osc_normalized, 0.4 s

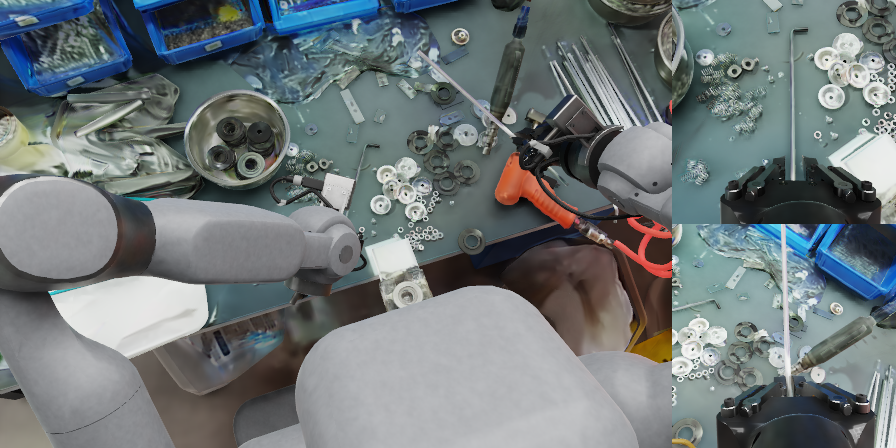R 401 -371 157, 57 6 -82, 47 -84 26, 6. L 368 -77 33, 28 -19 -94, -54 -84 1, 18. Camera 59 27 1076, 30 -10 -95, -31 -95 0

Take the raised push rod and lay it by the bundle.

[-0.033, -0.560, 0.008, -0.110, -0.090, -0.620, 1.00, -0.004, -0.001, -0.003, 0.004, 0.000, 0.000, 0.58]
